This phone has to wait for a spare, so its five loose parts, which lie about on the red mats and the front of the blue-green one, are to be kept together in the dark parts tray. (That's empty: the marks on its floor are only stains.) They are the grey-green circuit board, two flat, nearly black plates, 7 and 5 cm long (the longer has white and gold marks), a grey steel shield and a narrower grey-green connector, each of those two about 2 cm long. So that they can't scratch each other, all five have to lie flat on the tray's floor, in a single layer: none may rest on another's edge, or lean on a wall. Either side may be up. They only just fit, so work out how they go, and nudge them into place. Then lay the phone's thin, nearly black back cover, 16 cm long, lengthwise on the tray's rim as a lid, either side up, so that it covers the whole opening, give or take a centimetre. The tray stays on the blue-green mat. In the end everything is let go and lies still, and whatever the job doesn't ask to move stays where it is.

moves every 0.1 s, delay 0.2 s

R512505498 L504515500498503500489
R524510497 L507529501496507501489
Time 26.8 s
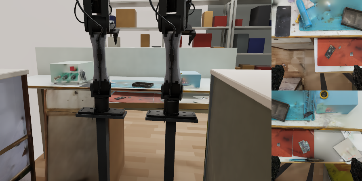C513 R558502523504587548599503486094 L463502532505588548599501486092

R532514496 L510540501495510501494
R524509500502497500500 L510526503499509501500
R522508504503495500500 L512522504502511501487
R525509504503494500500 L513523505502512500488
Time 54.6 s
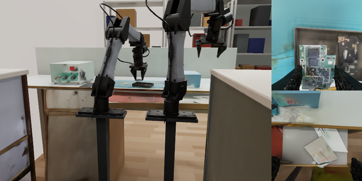C513 R595517518503587549599504487094 L507558569505598520594502466045

L504497510503504497500
L505495508503504497500
L506494506503503497500
L506492505502502496500
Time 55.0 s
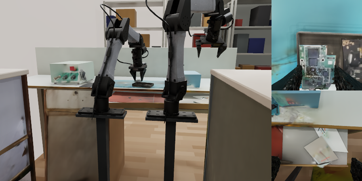C513 R595517518503587549599504487094 L506559570505598521593503464045

L506492504502502496500
L506492504502501496500
L506492504502501497500
L506492504502501497500
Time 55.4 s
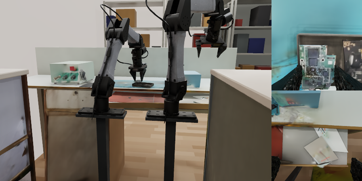C513 R595517518503587549599504487094 L507559571506598521593502464045

L505492503502501498500
L504492504
L503492504
L502493504
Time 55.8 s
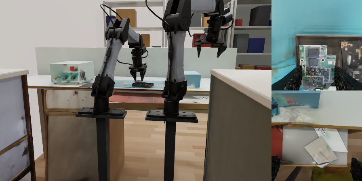C513 R595517518503587549599504487094 L507559571508597521593501463045

L501495502
L501497500
L501498500
L500498500
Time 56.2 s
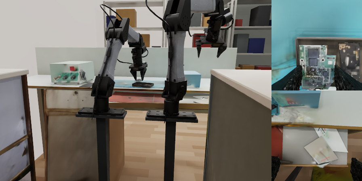C513 R595517518503587549599504487094 L508558572508597522593501463045

L500498500
L501498500
L500498500
L500498500
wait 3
L502504498499500500500
L504509497
L504509497499499500500
L502513497497499501500
L501517495496499502500
L501520495495499502500
L501520495495499502500
L501523495495499502500
L501525495495499502500
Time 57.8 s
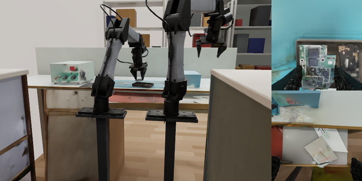C513 R595517518503587549599504487094 L508558572509597523593501463045

L501524495495499502500
L501525494494499502500
L500525493494499502500
L500524493494499502500
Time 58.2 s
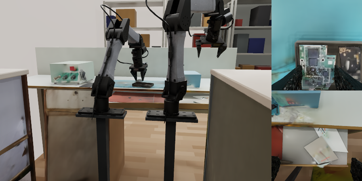C513 R595517518503587549599504487094 L508559573509597523593501463045

L500522493495499502500
L500521493495499502500
L500521493495499502500
L500521492494499502500
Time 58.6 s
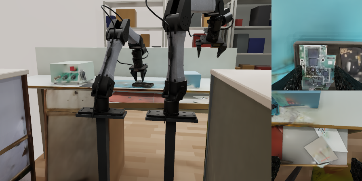C513 R595517518503587549599504487094 L508560573508597523593501463045

L500521492494499502500
L500519492495499502500
L500512493496499502500
L500509494497499501500
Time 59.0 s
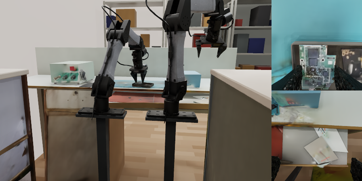C513 R595517518503587549599504487094 L508563573508598521593501463045

L499508494497500501500
L499508494497500501500
L499507494497500501500
L499505496
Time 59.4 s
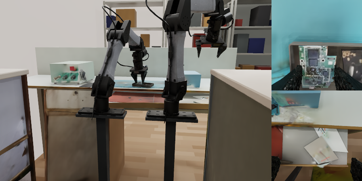C513 R595517518503587549599504487094 L509564573507598521593501464045

L499504497
L499503497
L499503497
L499503498
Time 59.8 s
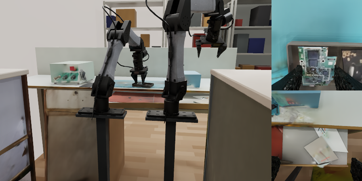C513 R595517518503587549599504487094 L509564572507598520593501464045

L499503498
L499502498
L499502498
L499502498
L499502498
L499502498
L499502498
L499502498498500501514
L499502498498500501505
hold
L499496501
L499496500
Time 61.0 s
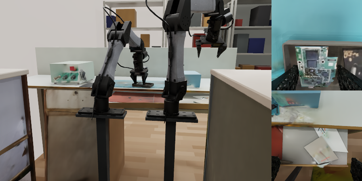C513 R595517518503587549599504487094 L509566572506598518593501464050

L499496500
L499496500
L500484502504500499500
L500472503506500497500
L501461504509500496500
L501449504512500495500
L501450505512500495500
L503452508513500495500
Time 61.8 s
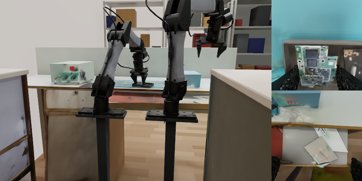C513 R595517518503587549599504487094 L508565570506598518593501464050

L508463507510501496495
L512474504508501497495
L511475505508501497494
L512478506508500497494
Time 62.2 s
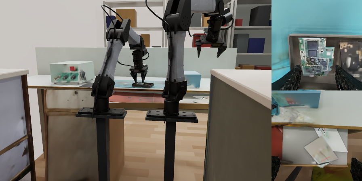C513 R595517518503587549599504487094 L509562569507598518593501463045

L510480506507499497494
L510482506506499497494
L508482507506499497494
L508484508506499497494
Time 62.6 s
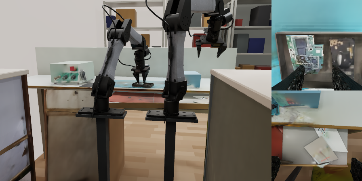C513 R595517518503587549599504487094 L512562567507598517592500462037

L509485509506499497494
L510487509506499498494
L511488508506500498494
L510487510506500497494
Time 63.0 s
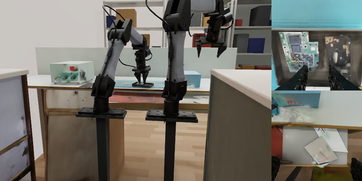C513 R595517518503587549599504487094 L513563566506599515593500462028

L508484512507499497494
L506482513508499497494
L506481514508499497494
L505480514508499497494
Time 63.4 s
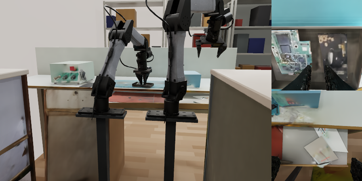C513 R595517518503587549599504487094 L514565565505599513592500462019

L505480514508499497494
L505480515509499497495
L505482513508499497495
L504484511507500497495
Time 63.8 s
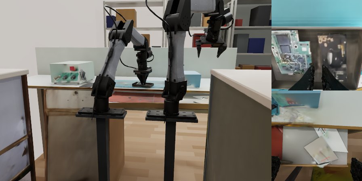C513 R595517518503587549599504487094 L514564565506599514592500462011

L504485509506500497495
L503486508505500497500
L502488506505500498500
L502489505504500498500
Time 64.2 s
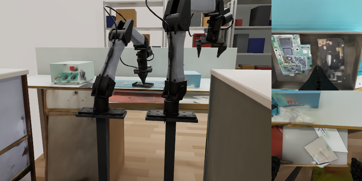C513 R595517518503587549599504487094 L515562567507598516593500462000

L501492503503500499500
L500497501
hold
L499502499
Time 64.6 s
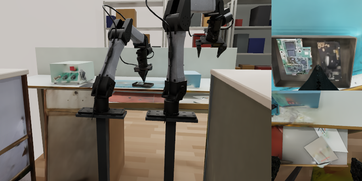C513 R595517518503587549599504487094 L516560568509598520593500462000

L499502499
L499502499
L499502499
L499502499
L499502499
L499502499
L499502499
L498507501498500501500
L497511502
L496514503497499501500
L496515503497499502500
L496518503497500502500
L497521502496500502500
L497522502496500502500
L497524502495500502500
L498524502496500502500
L498522502496500502500
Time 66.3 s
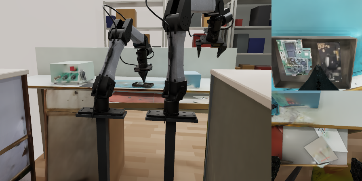C513 R595517518503587549599504487094 L516561568508598519593500462000

L498519502497500502500
L497517502497500502500
L497517502497500502500
L497517502497499502500
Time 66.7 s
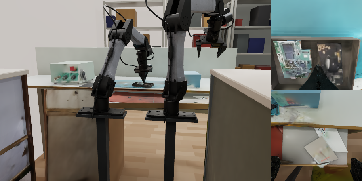C513 R595517518503587549599504487094 L516562568508598519593500462000

L497517502497500502500
L498514501497500501500
L498507502
L499501502
L498501502
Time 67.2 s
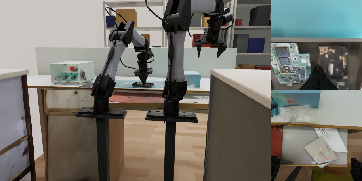C513 R595517518503587549599504487094 L515566568506599516593500462000

L498501501
L498501501
hold
hold
hold
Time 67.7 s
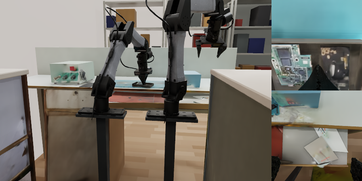C513 R595517518503587549599504487094 L515566568506598516593500463000

hold
L501500499500500500512
L501500499500500500512
L501501499500500500517
L501500499499500500509
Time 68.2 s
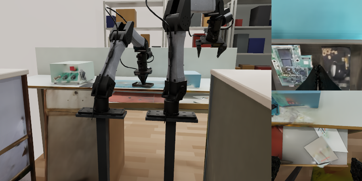C513 R595517518503587549599504487094 L515566568507598516593500462012

L502500499499500500514
L501500498499500500509
L500501497499500501505
L500501497
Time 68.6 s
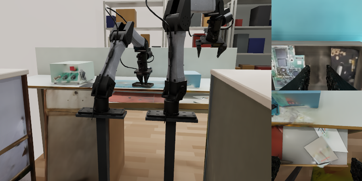C513 R595517518503587549599504487094 L515566569507598517593500462028

L500501497
L500501497
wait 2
L500500499500499500495
L500500499500499500495
L499500499500500500494
L499500499500500500494
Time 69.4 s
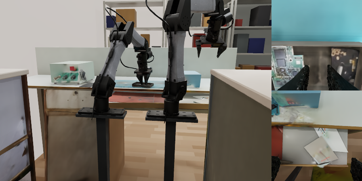C513 R595517518503587549599504487094 L515566569507598517593500462024

L499500500500500500494
hold
hold
hold
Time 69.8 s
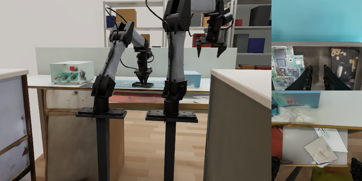C513 R595517518503587549599504487094 L515566569507598517593500462017

hold
L500489500503500499500
L501477502505500498500
L501466502507500497500
L501456503510500495500
L501446504512500494500
L501443504513500494500
L514453499512507494500
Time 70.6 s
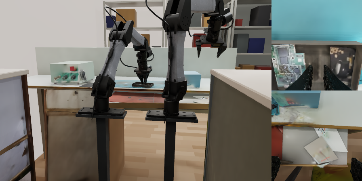C513 R595517518503587549599504487094 L516559569510597522593499462017

L527464494511514495500
L538473490511521495500
L547475490512526494500
L547475492513527492507
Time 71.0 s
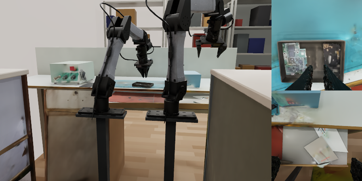C513 R595517518503587549599504487094 L521553567514595526588501453017

L547473495513527490507
L546473495513528489511
L548474494512529488508
L550481492512529488509
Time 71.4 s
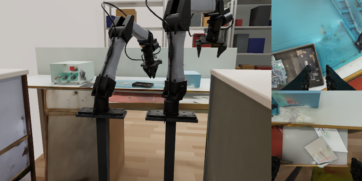C513 R595517518503587549599504487094 L531553564522594527576501435027

L549487492511528487505
L540489494509522489500
L534493497508518489500
L529497499507515490500
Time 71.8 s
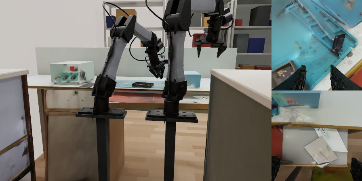C513 R595517518503587549599504487094 L541554561534591526559501419035

L526502498505513491500
L525502499505512492500
L524502499504511493500
L522504499504510493500
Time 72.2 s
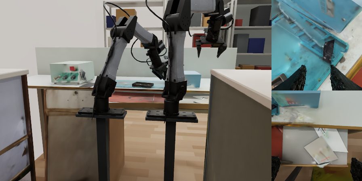C513 R595517518503587549599504487094 L545555560540588525551502414035

L521505498503509494500
L520505498502509494500
L520503499502509494500
L519503498502508494500
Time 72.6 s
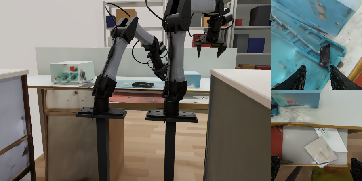C513 R595517518503587549599504487094 L548558560542587524546502411035

L517499499503507494500
L516497499503506494500
L514497499502505495500
L513496499502505495500
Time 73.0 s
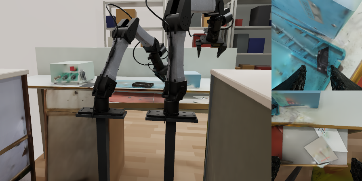C513 R595517518503587549599504487094 L549560560544587524544502410035

L513496498502505495500
L513496498502505495500
L511497498501504496500
L508497499501503497500
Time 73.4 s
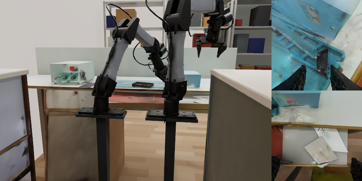C513 R595517518503587549599504487094 L551559560546585524542502409035

L504498500
hold
hold
hold
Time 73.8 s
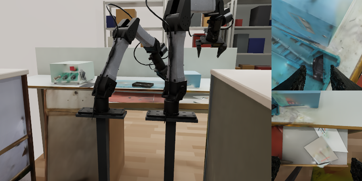C513 R595517518503587549599504487094 L553558560549584523540502408035

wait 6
L499508500498499501500
L499514500498500502500
L499517500497500502500
L499511501
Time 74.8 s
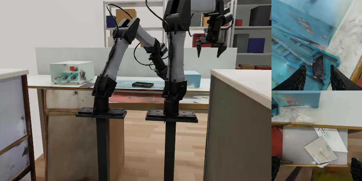C513 R595517518503587549599504487094 L552561559548585522540501408035

L500507501
L500505502500500500500
L500507502500500501500
L500507501
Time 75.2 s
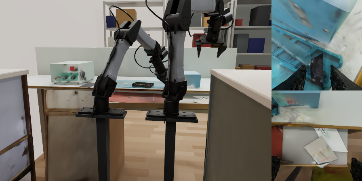C513 R595517518503587549599504487094 L552564559547586520540500408035

L499507500
L499506500500500501500
L498506500
L498505500
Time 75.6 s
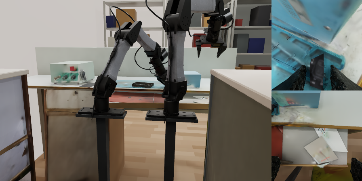C513 R595517518503587549599504487094 L552566559546587519540499408035

L498505500
L498505500
L498505500
L498505500
L498505500
L499504500
L498504500
L498504500500499501495
L498505500500499501495
L498505500499500501494
L498504499499500501494
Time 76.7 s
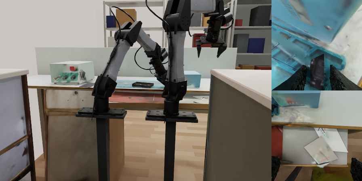C513 R595517518503587549599504487094 L552566559546586520540500408031

L498504498499500501494
L498504498498500501494
L498504497498500501494
L498504497498500501494
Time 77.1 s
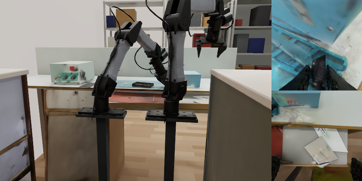C513 R595517518503587549599504487094 L552566560546586521540501408022

L498504497498500501494
L498504496498500501494
L499504496498500501494
L499504496498500501495
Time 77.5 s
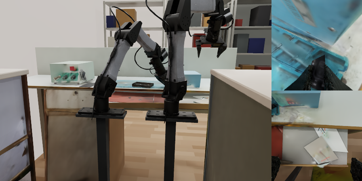C513 R595517518503587549599504487094 L552566560546586521540501408018

L499504496498500501507
L498504496
L499504496
L499504497
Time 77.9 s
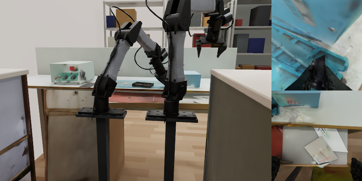C513 R595517518503587549599504487094 L552566560546586521540501408018

L499503497
L500503498
L500503498
L500503498
L500502498
L499503498
L500502498
L500502498
L499502498
L499502498
L500502498
L500490499501500498500
L501478501503500497500
L502462501506500495500
L503446502509500492500
L502430502512500490500
L503414505515500488500
L506416512517499488500
L507424516517499488500
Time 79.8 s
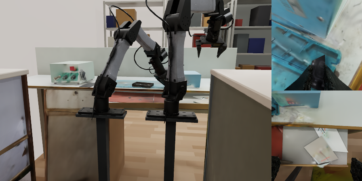C513 R595517518503587549599504487094 L551562556547586519539499408018

L494437521515491491500
L480444525513484493500
L468444529512478494500
L461441535513473495500
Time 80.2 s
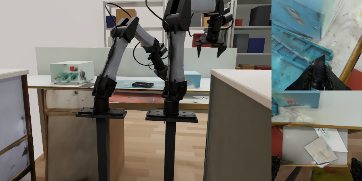C513 R595517518503587549599504487094 L549559555547586520543498410018

L468441536515477494500
L466444536515476495500
L464446535514475496500
L458447537513472496500
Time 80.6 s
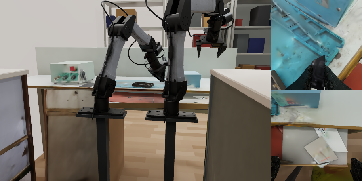C513 R595517518503587549599504487094 L540558558541587526558497419018

L466446535515478496500
L464447534515477496500
L463456533514476496500
L459462533514475497500
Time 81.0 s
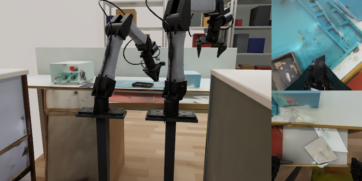C513 R595517518503587549599504487094 L532558561535589531572496431018

L464462533515477497500
L472462534517481496500
L480460535519484495500
L482463535519486495500
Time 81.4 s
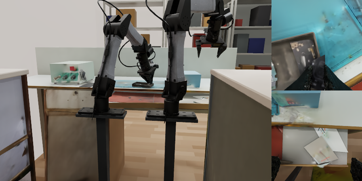C513 R595517518503587549599504487094 L524562561528591531581495442018

L481466535518486497500
L480468533517487498500
L480470531516488499500
L485467533517489498500
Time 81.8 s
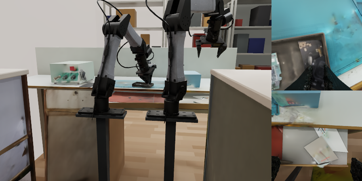C513 R595517518503587549599504487094 L521564562526590534585495447018

L488465535518490497500
L486467534517490497500
L485469533516490498500
L486469531515491499500
